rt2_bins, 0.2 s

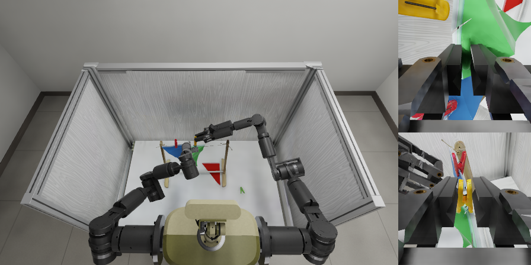R 540 56 504, -3 89 -45, 97 -9 -24, 15. L 504 108 442, 58 2 -81, -81 -14 -58, 8. Camera -124 26 1543, 56 2 -83, 1 -100 -1

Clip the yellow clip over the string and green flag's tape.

0 128 128 128 129 128 129 208 128 128 128 128 128 128 255
